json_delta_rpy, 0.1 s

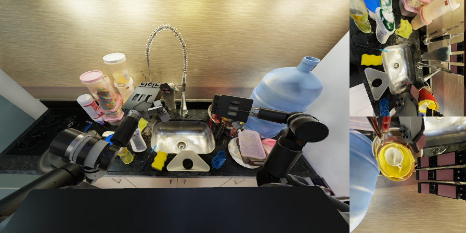R 583 -290 244, 15 37 -92, 90 32 28, 25, tips -21 94 158, -34 115 145, -40 137 122, -36 156 97. L 496 54 330, 30 -91 -28, -86 -39 32, 117, tips -33 -92 164, 54 -218 212, 49 -244 186, 46 -262 153. Base. Camera 110 2 724, 67 -1 -75, -1 -100 0

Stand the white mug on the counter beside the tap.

{"right": {"position": {"x": 15.4, "y": -16.1, "z": -2.8}, "rotation": {"roll": 5.9, "pitch": -1.2, "yaw": 0.4}}}
